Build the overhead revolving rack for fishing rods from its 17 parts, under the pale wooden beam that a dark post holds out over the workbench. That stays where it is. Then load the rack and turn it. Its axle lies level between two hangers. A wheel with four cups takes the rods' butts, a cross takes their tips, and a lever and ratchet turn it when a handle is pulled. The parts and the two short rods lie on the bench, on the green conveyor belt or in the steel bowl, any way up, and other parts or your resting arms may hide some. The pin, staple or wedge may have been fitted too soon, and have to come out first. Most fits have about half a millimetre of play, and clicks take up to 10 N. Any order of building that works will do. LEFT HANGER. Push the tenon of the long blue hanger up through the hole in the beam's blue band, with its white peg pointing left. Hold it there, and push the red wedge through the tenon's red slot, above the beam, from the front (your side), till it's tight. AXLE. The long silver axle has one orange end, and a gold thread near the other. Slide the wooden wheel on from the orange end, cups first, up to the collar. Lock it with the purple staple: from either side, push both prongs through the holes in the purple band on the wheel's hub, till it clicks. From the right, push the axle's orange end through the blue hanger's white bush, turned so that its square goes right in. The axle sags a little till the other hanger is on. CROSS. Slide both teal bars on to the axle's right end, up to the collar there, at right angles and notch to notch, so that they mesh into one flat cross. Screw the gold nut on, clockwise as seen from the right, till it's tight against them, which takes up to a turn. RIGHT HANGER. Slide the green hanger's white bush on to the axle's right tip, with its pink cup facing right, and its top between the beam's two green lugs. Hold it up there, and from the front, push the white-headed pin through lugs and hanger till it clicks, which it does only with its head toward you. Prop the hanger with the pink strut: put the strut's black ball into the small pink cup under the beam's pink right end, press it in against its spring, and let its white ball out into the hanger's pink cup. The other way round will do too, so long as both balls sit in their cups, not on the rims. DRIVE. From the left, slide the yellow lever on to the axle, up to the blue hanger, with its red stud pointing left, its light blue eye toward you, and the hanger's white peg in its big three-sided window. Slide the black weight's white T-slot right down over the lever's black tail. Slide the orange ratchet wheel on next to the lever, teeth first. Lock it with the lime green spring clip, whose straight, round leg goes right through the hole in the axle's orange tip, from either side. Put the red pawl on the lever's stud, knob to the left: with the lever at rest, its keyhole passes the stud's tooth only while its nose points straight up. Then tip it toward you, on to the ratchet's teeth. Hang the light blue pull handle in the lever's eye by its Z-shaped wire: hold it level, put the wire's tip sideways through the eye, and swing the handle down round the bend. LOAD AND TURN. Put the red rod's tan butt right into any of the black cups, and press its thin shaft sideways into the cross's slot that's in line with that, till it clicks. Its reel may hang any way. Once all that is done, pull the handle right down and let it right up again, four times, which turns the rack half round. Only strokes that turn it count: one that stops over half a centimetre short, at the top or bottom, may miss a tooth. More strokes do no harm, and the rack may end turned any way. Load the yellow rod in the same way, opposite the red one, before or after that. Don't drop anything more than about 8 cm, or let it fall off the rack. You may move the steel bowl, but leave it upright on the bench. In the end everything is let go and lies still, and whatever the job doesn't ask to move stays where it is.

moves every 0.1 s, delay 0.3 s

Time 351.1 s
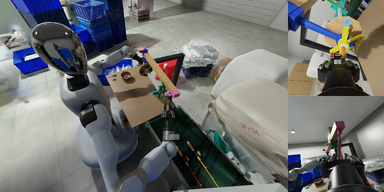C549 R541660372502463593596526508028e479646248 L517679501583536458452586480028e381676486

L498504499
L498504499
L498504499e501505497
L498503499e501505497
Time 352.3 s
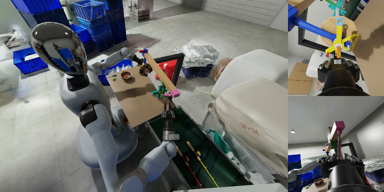C549 R541660372502463593596526508028e479646248 L515682501583536458453586480028e379678485

hold
hold
L500501499500500500517
L500501499500500500517
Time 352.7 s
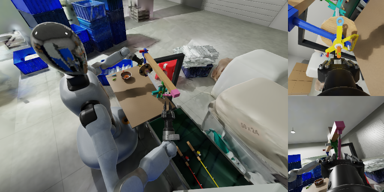C549 R541660372502463593596526508028e479646248 L515682501583536458453586481028e379678485

L500501500500500500514
L500500500500500500505
hold
hold
hold
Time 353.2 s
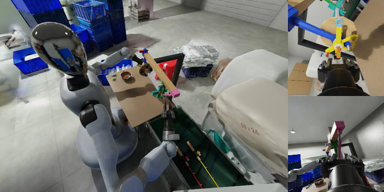C549 R541660372502463593596526508028e479646248 L515682501583536458453586481043e379678485

L497499502
L493497503
L494498503
L494498503
L494498503
L494497504
L494497503
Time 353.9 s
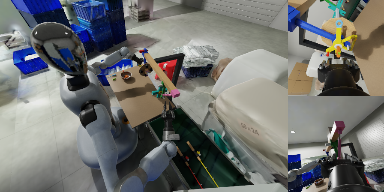C549 R541660372502463593596526508028e479646248 L514682502583536458453586480044e377678485

L494498503
L494498503
L495498502
L495498502e498503498
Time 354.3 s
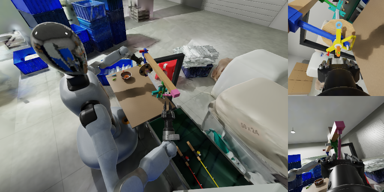C549 R541660372502463593596526508028e479646248 L511681503583536458453586480044e376677485

L495498502e499503498
L496497502
L496498501
L496499502
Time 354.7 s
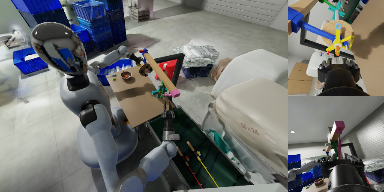C549 R541660372502463593596526508028e479646248 L509680504583537458452586481044e375676485

L495498502
L495498502
L495498502
L496498502
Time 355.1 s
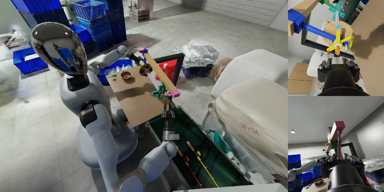C549 R541660372502463593596526508028e479646248 L508679505583536458453586480044e374676485

L497499501
hold
hold
hold
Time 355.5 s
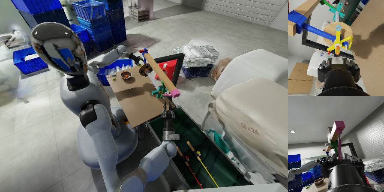C549 R541660372502463593596526508028e479646248 L506678506583536458453586480044e373676485

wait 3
L500502502e499500500
L499507506502498502500e495497501
L497515513505495505500e490492503
L494522519508493507500e485487504
L491528524510492509500e482483505
L487533530513491511500e479478506
